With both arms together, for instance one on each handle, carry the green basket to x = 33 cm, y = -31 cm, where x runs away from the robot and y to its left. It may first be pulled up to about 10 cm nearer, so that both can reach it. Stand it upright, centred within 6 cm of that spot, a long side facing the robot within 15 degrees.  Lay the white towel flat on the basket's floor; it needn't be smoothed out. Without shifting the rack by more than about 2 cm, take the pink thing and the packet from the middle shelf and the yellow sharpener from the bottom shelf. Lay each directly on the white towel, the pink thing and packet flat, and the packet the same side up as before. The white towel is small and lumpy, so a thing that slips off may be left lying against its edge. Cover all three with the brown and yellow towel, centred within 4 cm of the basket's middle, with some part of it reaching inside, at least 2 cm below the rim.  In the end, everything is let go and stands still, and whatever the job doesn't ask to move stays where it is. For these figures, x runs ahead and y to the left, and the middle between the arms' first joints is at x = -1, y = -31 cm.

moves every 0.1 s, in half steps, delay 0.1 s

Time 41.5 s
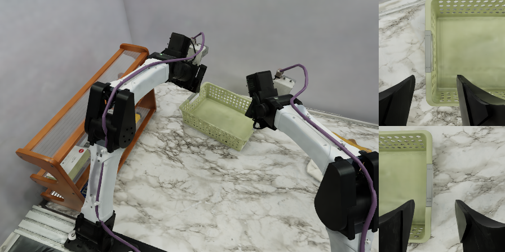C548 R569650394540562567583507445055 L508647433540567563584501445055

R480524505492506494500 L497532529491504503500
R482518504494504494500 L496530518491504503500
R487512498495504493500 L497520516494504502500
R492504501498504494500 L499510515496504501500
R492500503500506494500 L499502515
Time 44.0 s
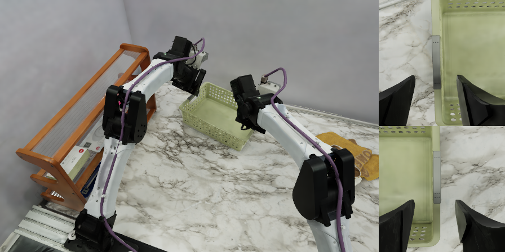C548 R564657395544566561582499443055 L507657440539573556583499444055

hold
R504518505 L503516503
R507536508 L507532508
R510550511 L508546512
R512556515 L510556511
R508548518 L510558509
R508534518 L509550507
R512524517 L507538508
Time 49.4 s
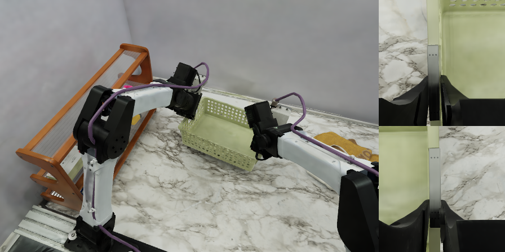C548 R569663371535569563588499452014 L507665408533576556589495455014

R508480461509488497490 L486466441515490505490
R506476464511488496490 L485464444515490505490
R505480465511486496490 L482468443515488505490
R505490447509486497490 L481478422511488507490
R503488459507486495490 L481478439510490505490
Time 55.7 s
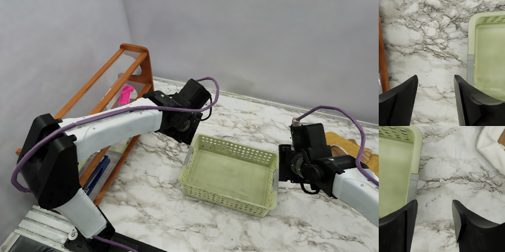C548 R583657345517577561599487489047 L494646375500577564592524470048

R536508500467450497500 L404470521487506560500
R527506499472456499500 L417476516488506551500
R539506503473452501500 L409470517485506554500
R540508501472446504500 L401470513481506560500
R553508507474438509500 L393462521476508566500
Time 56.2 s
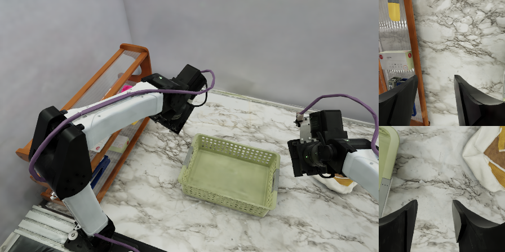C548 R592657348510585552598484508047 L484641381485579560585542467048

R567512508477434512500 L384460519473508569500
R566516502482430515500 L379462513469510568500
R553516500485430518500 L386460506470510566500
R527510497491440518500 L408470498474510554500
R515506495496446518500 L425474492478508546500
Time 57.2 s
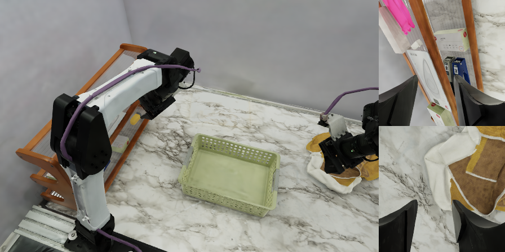C548 R617662354482590540585494552047 L464633389457577547561564453048

R491496493500474517500 L467486490492502520500
R493498492500476517500 L469488490492502520500
R495498493500478517500 L471488491493502517500
R497500491500478519500 L471488489493500517500
R492498490500480517500 L471488489493500517500
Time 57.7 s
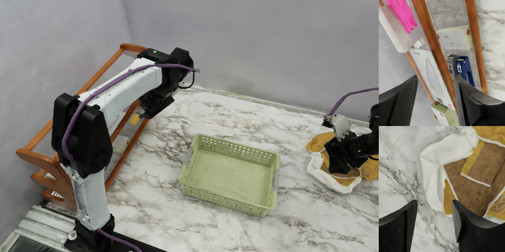C548 R620663355476589539581495559047 L463633389455576547559564451048

R485496488500484517500 L473490490495500515500
R479494488499486515500 L483492493496500512500
R477492489501488515500 L490496497498502507500
R478492491501490515500
R478492491501490515500
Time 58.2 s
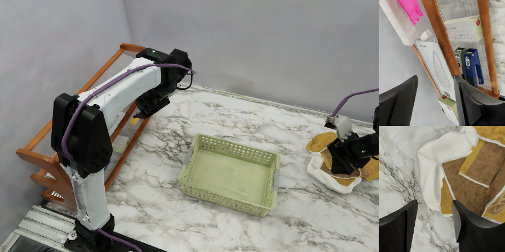C548 R621663355474589538579497561047 L459631388450574545554567450048

R480492492500492513500
R485494495500494511500 L504502499
R490498497500496506500 L504502499
R495500498 L504502499
R497504499 L502502499
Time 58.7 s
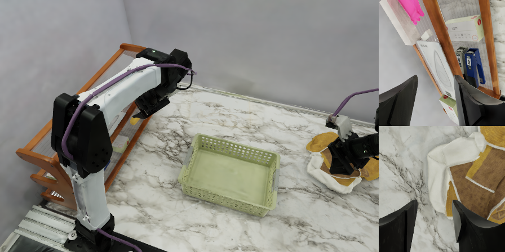C548 R619662354468587537576501565047 L459631388450574545554567449048

R500504500
R502504499
R502504499
R502504499
hold
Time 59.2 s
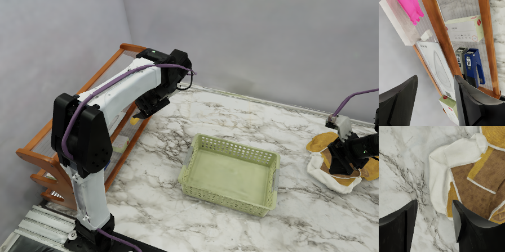C548 R618662354467587537576501565047 L459632388450574545554567449048

hold
hold
hold
R500516500504502492500 L495502498503492501460
R500528500505502485500 L487506498504484505460
R497544499512502475500 L475512496508468510464
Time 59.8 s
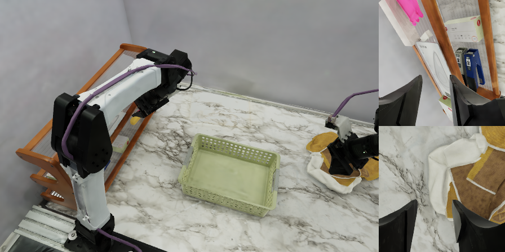C548 R618666353467587536576502565047 L459632388450574545554568450007

R502538506520502466500 L462520494512456515492
R502526518526502459500 L451526494511446519500
R505518532530502458500 L448526497514442523500
R511514537526504465500 L446518496518440521500
R514516533519506474500 L447514495521440522500
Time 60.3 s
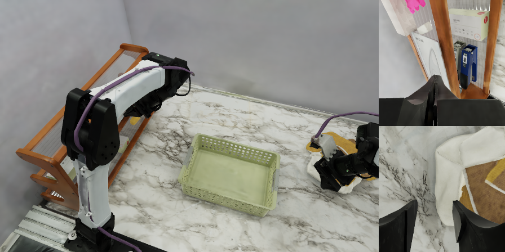C548 R617678350479590538575489566047 L454637387435568535559573467000

R515514531514506480500 L432508500514452521500
R510520524509506484500 L419506509507462519500
R505520513504504488500 L412502516499476515500
R501516508501504491500 L412500522494488513500
R497516503498504494500 L431504522491496512500
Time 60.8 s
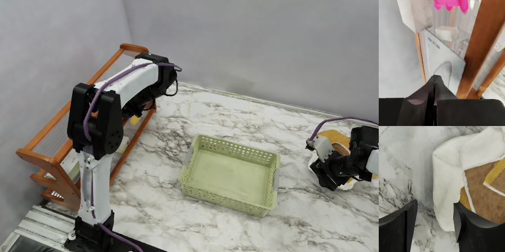C548 R619680354488588546574477563047 L439639387423561519560579488000

R495516498 L447508523486502509500
R494516496 L467516514488504508500
R494516496 L478522510488504508500
R494514496 L487532507490502508500
R494514494 L489534506492502507500
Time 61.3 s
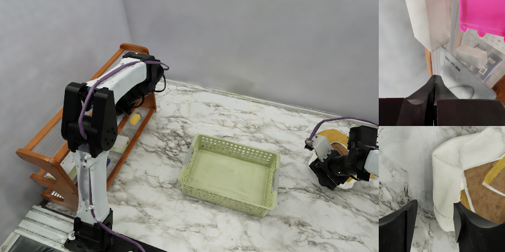C548 R619680355490588546574475562047 L434641390423561518559579484000

R494512494 L491530505494500506500
R493512492 L491526503494500506500
R495510491 L498516501494504506500
R495510491 L505514496494508506500
R495510491 L513512493494512506500
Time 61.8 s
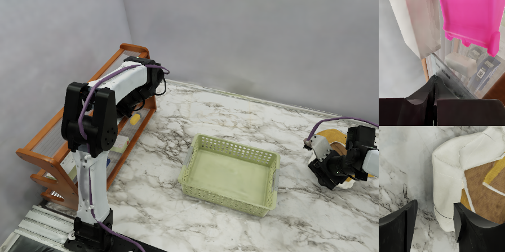C548 R619681355492588547574474562047 L433644390422560518558580482000

R495510491 L518508490497516503500
R495508491 L527506486497518499500
R495508491 L533506486497518497500
R495508491 L531508491497514497500
R495508491 L524508496497512497500
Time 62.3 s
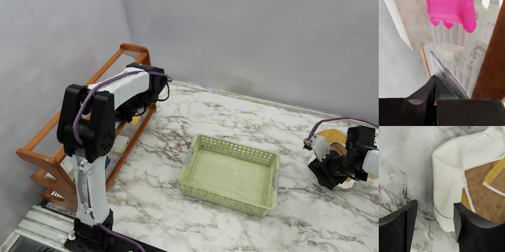C548 R619681355492588546574474562047 L435644388422558524553582477000

R495508491 L516508497499508496500
R495508491 L510504499498504494500
R495508491 L507498502498504494500
R495508491 L505492502498506494500
R495508491 L505480502498510494500
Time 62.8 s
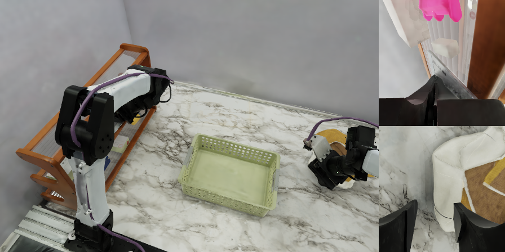C548 R619681355492588546574475562047 L436643388423558527552582474000

R495508491 L507468502500514494500
R495508491 L508466497501512496500
R495508491 L509472497499512496500
R495508491 L525480491497508497500
R495508491 L538484489495506498500
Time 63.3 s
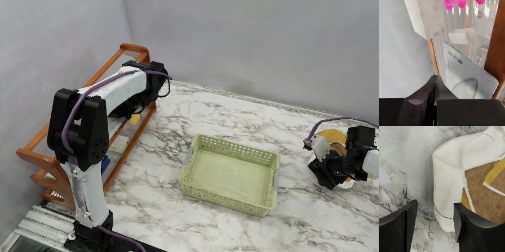C548 R619681355492588546574475562047 L436638388425558532552581473000

R495508491 L552478484495504498500
R495508491 L557470482
R495508491 L561470481496500495500
R495508491 L560480477492500496500
R495508491 L547490477489498498500
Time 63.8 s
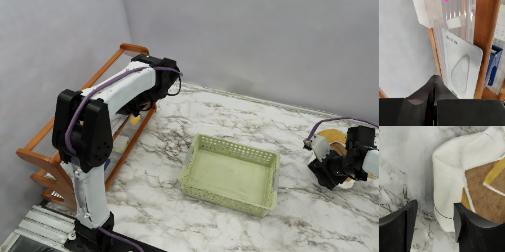C548 R619681355492588546574475562047 L446631386428559537552581472000

R495508491 L543498477485506486500
R495508491 L537504479480512479500
R495508491 L532506482482512479500
R495508491 L533500484484516478500
R495508491 L531494485488518477500
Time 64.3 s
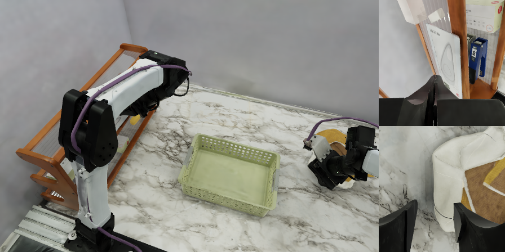C548 R619681355492588546574475562047 L452632384435567535556574463000

R495508491 L531492487490520476500
R495508491 L532494489490518476500
R495508491 L533498491488518477500
R495508491 L533504491486520477500
R495508491 L530504494489516481500
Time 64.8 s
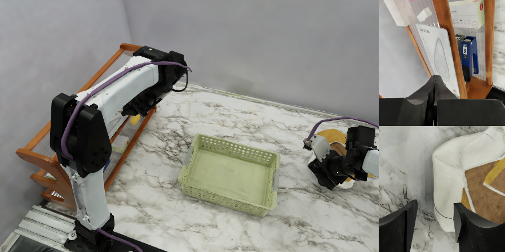C548 R619681355492588546574475562047 L455631382445575537561566455000

R495508491 L524500496493512486500
R495508491 L518498496496508489500
R495508491 L514500497497506492500
R495508491 L512498498498504494500
R495508491 L512498498498502494500
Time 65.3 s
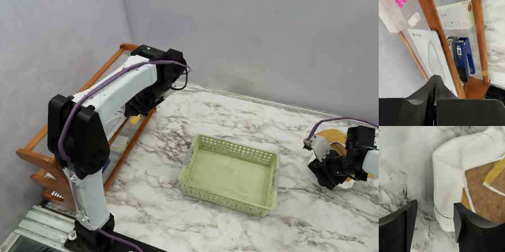C548 R619681355492588546574475562047 L457632382452580537562560450000

R495508491 L509498497
R495506491 L508496497
R495508491 L504494501
R495508491 L503494501
R495508491 L500496500
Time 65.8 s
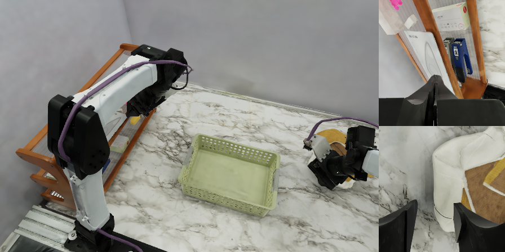C548 R619681355492588546574475562047 L459631382454581537563559449000

R495508491
R495506491
R495506491
R495506491
R495508491
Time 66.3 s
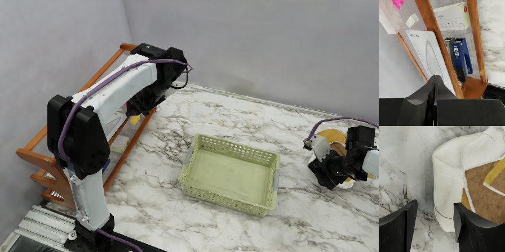C548 R619681355492588546574475562047 L459631381454581536563559449000

R495508491
R495508491 L491506503502494506500
R495506491 L483510506503486509500
R495506491 L469520509507474519500
R495508491 L454528514509462526500
R495508491 L445536519509454533500
R495506491 L439534519513450536500
R495508491 L423526523514450535500
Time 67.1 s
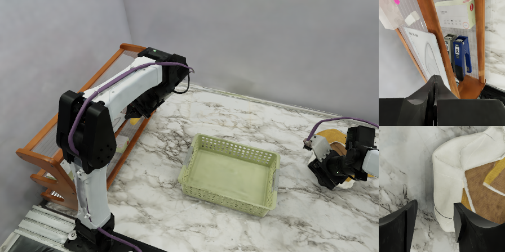C548 R619681355492588546574475562047 L456635382443576531563565458000

R495506491 L415520523516452535500
R495506491 L407510524516466526500
R495508491 L406504527511478519500
R495508491 L416502525509488514500
R495508491 L423504523504496511500
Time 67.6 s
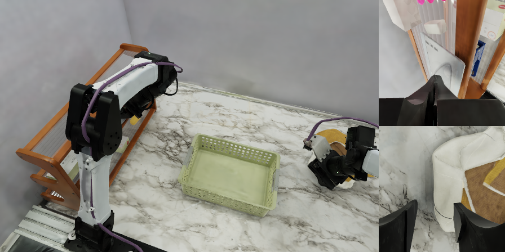C548 R619681355492588546574474562047 L443640386428567520563574476000

R495506491 L442506516503500509500
R495506491 L458506513505502509500
R495506491 L471510508505502509500
R495508491 L479516505505500509500
R495508491 L480514503505498509500
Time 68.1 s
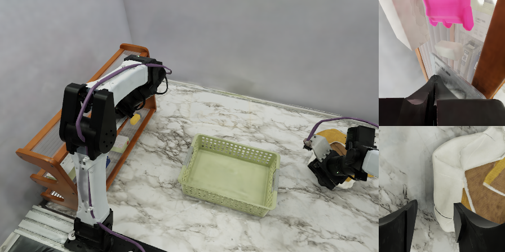C548 R619681355492588546574474562047 L436643389427566519561575475000

R495508491 L481514500506498506500
R495506491 L487512498506500504500
R495506491 L492510496
R495506491 L502510493503504501500
R495506491 L509510488501508502500
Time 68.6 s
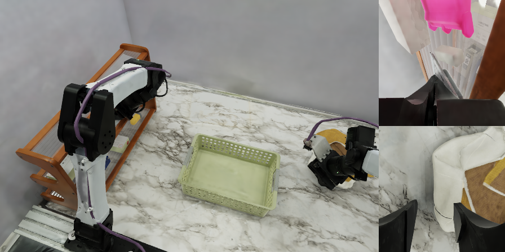C548 R619681355492588546574474562047 L435644389426564522559577476000

R495508491 L512510485501510502500
R495506491 L519510483500512500500
R495506491 L516510486500510500500
R495506491 L509510490499506498500
R495506491 L502508495
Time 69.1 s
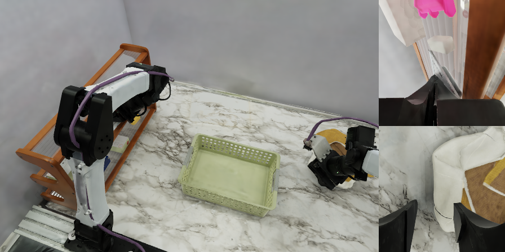C548 R619681355492588546574474562047 L438644387427562527556578473000

R495506491 L497506499
R495506491 L496498499500502500500
R495508491 L494490500502504499500
R495508491 L494478500503508503500
R495506491 L496468499506510504500
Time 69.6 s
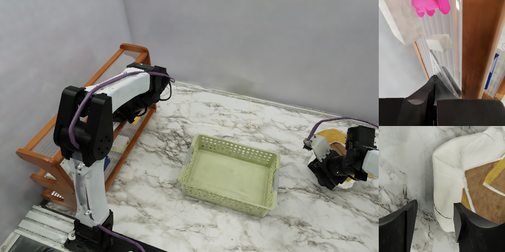C548 R619681355492588546574474562047 L438643388427562527555578471000

R495506491 L499468496506510506500
R495506491 L502472495505508507500
R495506491 L514476491503506508500
R495508491 L523478488501502508500
R495506491 L532470482501500508500
